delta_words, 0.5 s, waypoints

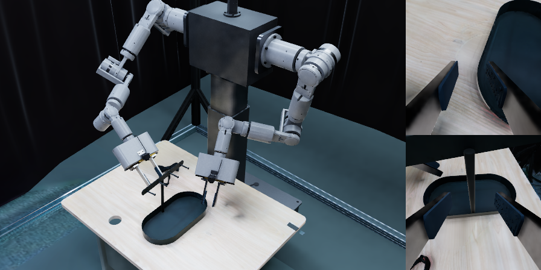R -184 1133 1350, 55 61 -56, -72 0 -70, 56. L 23 1212 1311, -23 74 -63, -94 0 34, 36. Base. Camera 1276, 0 56 83, 100 0 0

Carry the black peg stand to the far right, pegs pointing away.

R right 28 down 33 near 24 tipaway 0 close 3 L left 11 down 34 near 3 tipright 1 close 2 B500500500
